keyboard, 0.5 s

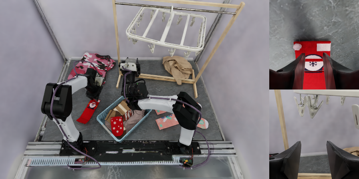R -1 506 541, 10 -39 92, 99 -3 -12, 45. L -258 859 518, 8 97 23, 94 0 -34, 30. Camera 891, 2 82 57, 100 -2 0

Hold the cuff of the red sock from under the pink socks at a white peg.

L> a1 f13 s3 x1
